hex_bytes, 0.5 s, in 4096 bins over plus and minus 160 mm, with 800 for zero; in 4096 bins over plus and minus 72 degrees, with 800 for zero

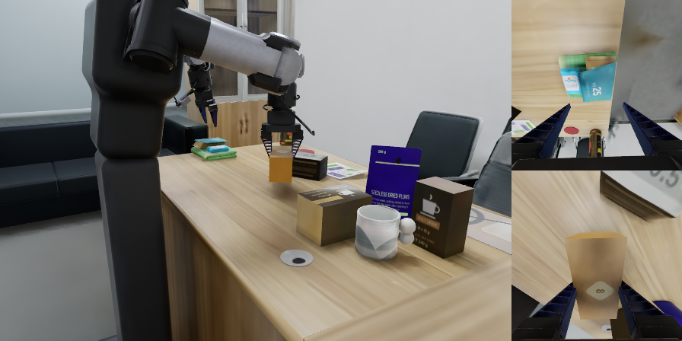R 81 321 1178, -1 100 -1, 100 0 -9, 65. L -194 291 1626, 13 99 6, -48 1 88, 103. Camera 427, 0 29 96, 100 0 0

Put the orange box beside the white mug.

3E09A26077FD807A3B8C4800800800800800800000
